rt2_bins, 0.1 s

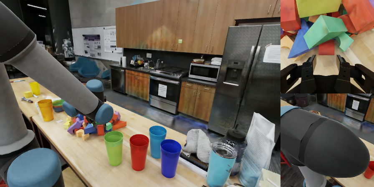R 408 149 100, 27 22 -94, 63 -77 0, 43. Camera -145 -393 562, 84 42 -33, 46 -89 2

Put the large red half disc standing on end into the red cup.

0 129 129 125 128 128 128 125
